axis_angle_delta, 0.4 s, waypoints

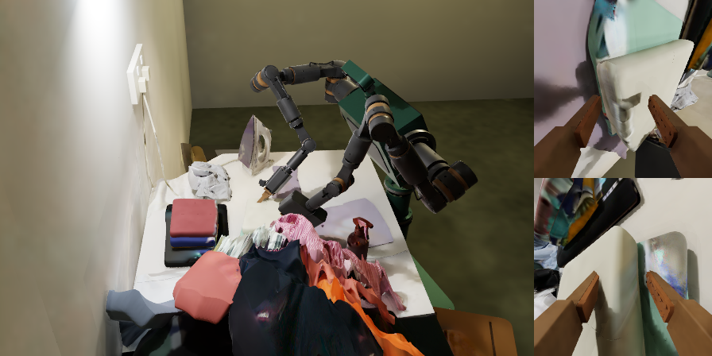R 462 -54 52, 75 13 -65, -39 -71 -59, 38. L 428 112 63, 37 -50 -78, 70 -39 59, 42. Camera 996 1472 1264, -28 -77 -56, -94 34 0

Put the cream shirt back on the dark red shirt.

right position: 0.0 0.0 0.0; rotation: 0.02 -0.10 1.00 0.4; gripper: 1.7
left position: 0.1 0.0 0.0; gripper: 2.1
